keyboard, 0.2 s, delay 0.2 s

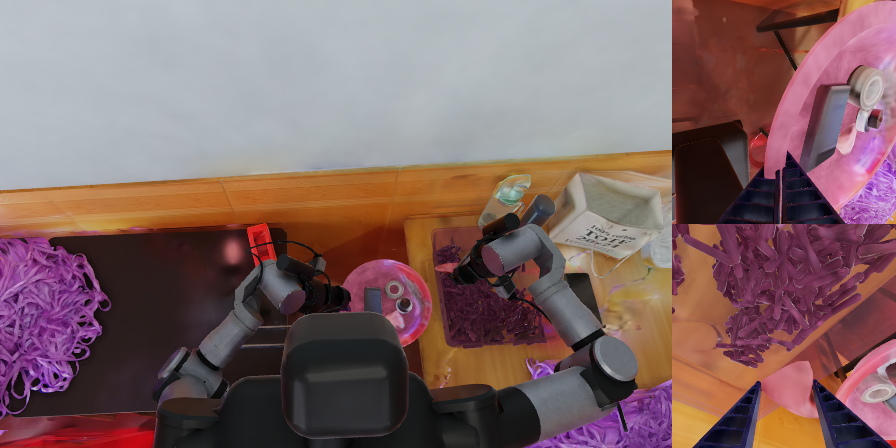R 309 1193 416, -13 98 14, -69 1 -73, 47. L 30 1249 329, 56 83 8, 82 -56 11, 4. Camera 1331, 0 91 42, 100 0 0

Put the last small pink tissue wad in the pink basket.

R> a23 s13 q1 j1 x45 L> x4
